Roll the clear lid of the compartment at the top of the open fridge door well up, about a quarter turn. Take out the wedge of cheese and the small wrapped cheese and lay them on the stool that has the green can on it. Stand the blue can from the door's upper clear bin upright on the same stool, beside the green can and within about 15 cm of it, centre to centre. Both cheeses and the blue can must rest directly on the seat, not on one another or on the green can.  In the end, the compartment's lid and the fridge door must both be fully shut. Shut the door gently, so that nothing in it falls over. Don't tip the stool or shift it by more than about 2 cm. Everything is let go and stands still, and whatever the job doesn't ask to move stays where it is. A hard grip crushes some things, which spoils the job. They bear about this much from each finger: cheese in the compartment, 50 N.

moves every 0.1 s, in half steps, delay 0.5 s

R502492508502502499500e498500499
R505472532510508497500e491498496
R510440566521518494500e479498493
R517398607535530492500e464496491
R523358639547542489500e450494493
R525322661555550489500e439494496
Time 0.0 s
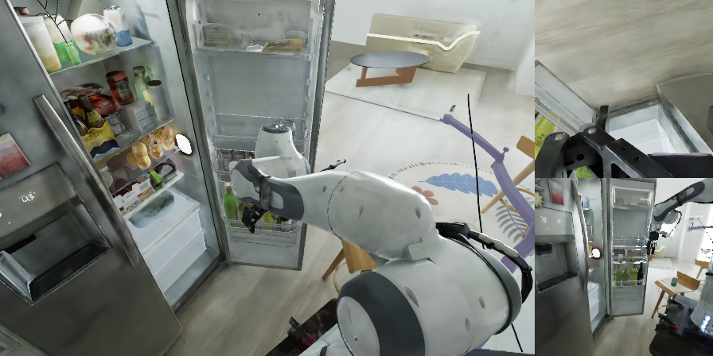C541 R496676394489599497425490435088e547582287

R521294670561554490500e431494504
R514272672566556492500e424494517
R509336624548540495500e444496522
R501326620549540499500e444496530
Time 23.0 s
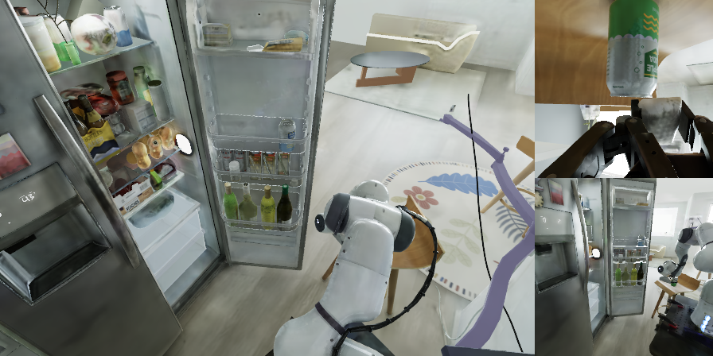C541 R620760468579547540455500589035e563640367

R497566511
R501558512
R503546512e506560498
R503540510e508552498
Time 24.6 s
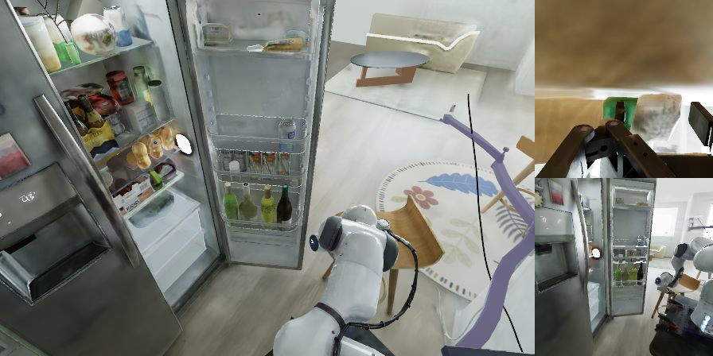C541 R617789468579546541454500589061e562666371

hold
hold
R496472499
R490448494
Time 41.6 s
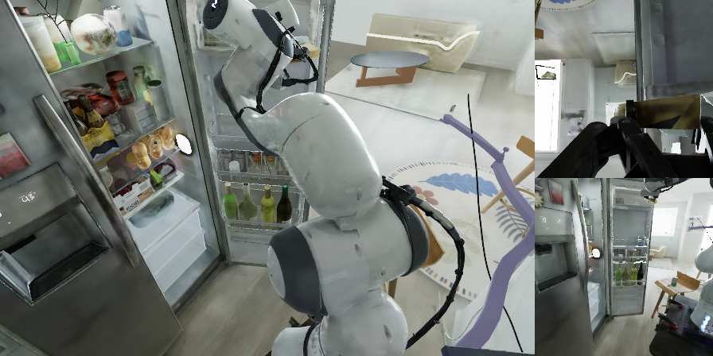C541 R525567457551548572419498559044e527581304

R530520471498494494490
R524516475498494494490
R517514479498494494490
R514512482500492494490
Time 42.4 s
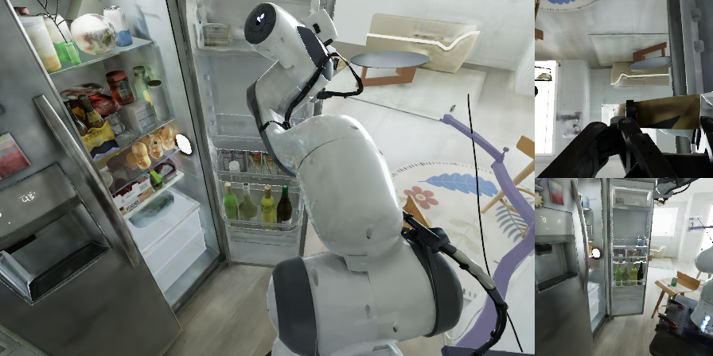C541 R541571449548548573417498556044e528581290

R497506490500494494490
R492506494500494494490
R490506494500494494490
R491504496500494494490
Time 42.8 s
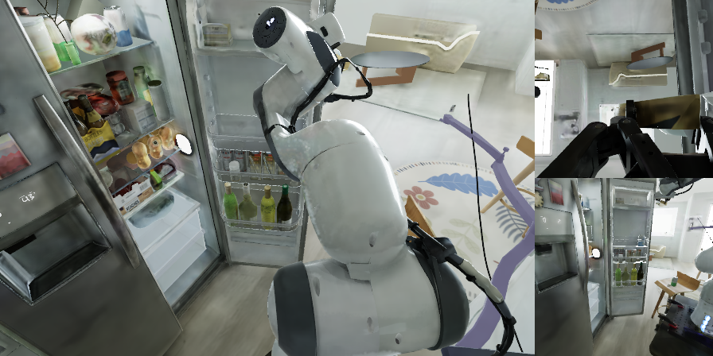C541 R544572447547548574417497555044e528581287

R493504496500494494490
R495504495498496494490
R496502495
hold
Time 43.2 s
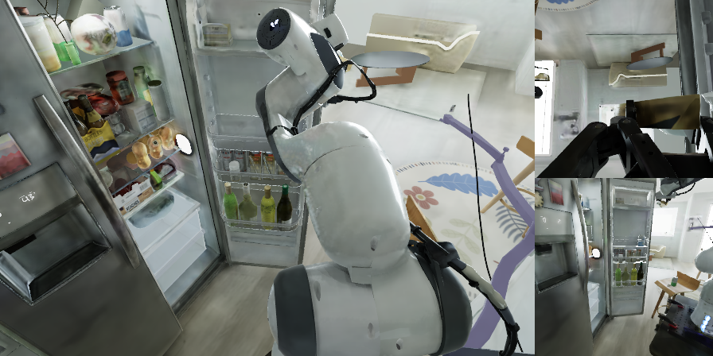C541 R545573446547548574416498555044e528581286

hold
hold
hold
R504506507e498500507
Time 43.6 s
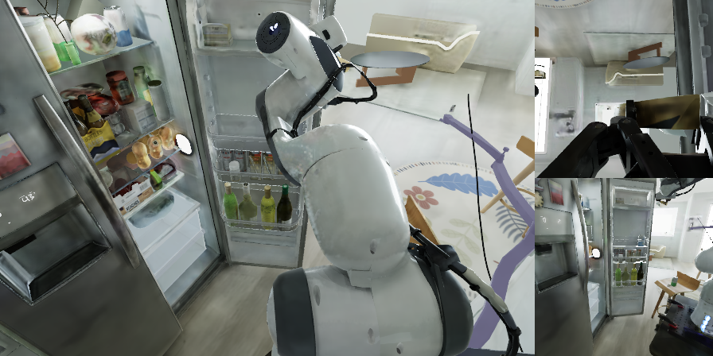C541 R544573446546548575415499553044e527581285

R519522518498506501490e500498516
R540550533496514501490e505496534
R564582551496520501490e511494555
R589616569494528500490e517494578
R609648582494534500490e525496599
R627674588494538500490e531500616
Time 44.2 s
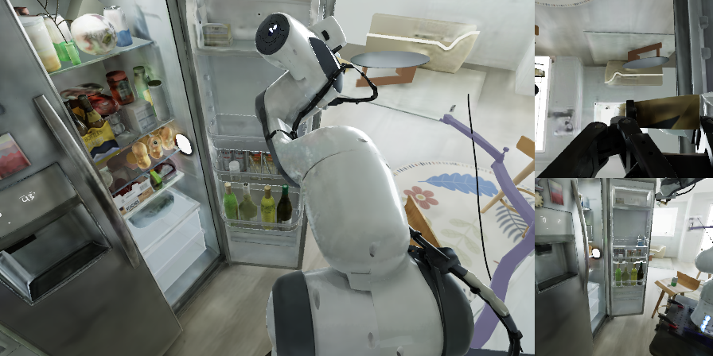C541 R544574445546548575415500552044e527581285

R640698588495540497490e539508628
R649718582495542495490e548516638
R652736573496540493490e553526643
R607666552500530494490e540524607
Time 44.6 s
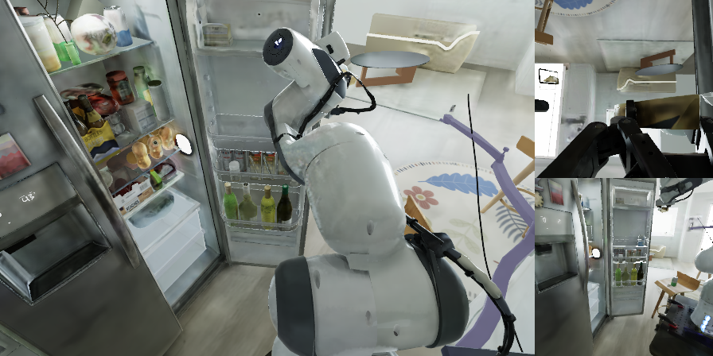C541 R552586451552551569420502559044e528581291

R601676543500528494490e541532607
R601692535504526491490e546542610
R618730524503526489490e558556621
R593680516504520491490e547546595
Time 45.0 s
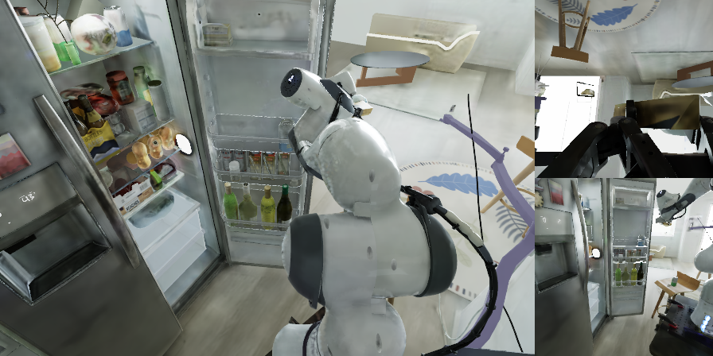C541 R573618461565554554433507574044e533581306

R591698506502520491490e552558600
R584708498506516490490e554568599
R587736485508516490490e561582604
R583762469506514492490e566594604
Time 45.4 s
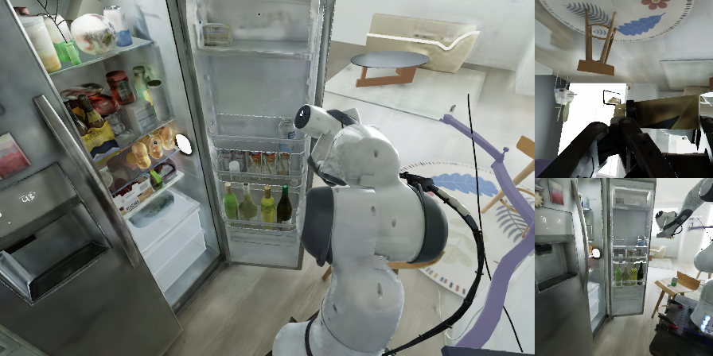C541 R590649466573553543443510582044e540586322

R574766459507510496490e566602598
R558748453508506498490e563604587
R544724449510504499490e555600572
R530694450510502499490e547592560
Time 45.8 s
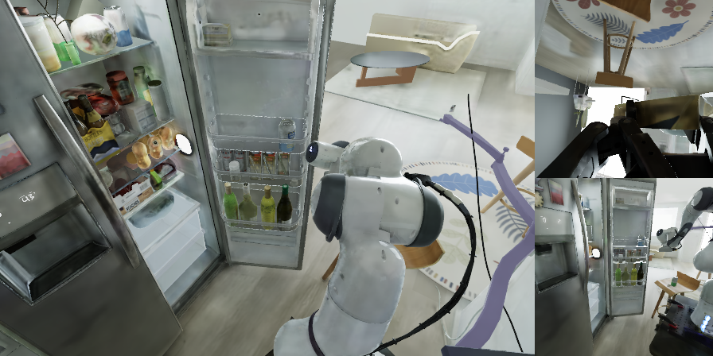C541 R604682464577552536451513586044e548594336

R520664453511500501490e538582548
R512632461510500499490e529570538
R509598473510500499490e520556528
R507560488510500497490e512538520
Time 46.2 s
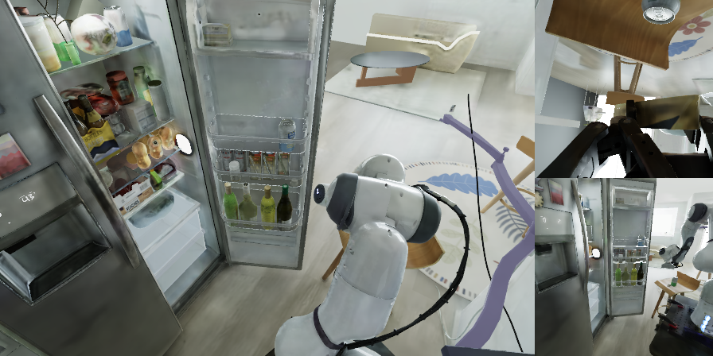C541 R614724455578554532455513588044e558607349

R507524502509498495490e504522514
R510500514509498494490
R511490518510498491490
R511488518508498492490
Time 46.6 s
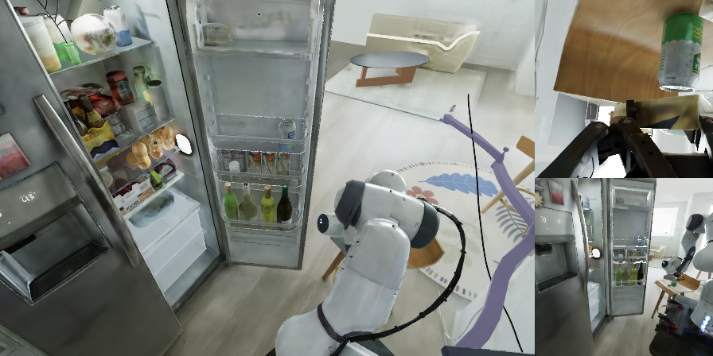C541 R616751445576557532455510589044e565619356

R511490516508498492490
R511490516508498492490
R508492512506500492490
R503496510505500495490
